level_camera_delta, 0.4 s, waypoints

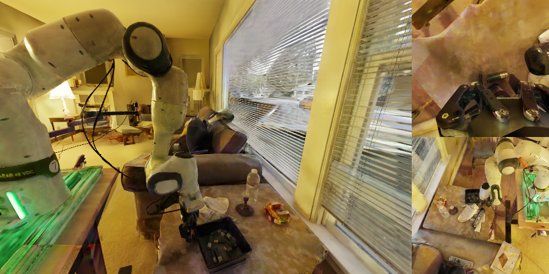R -45 563 514, 8 100 -3, 30 0 95, 57. Camera 587, 1 28 96, 100 -2 0

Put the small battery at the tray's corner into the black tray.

R502510501501499500499
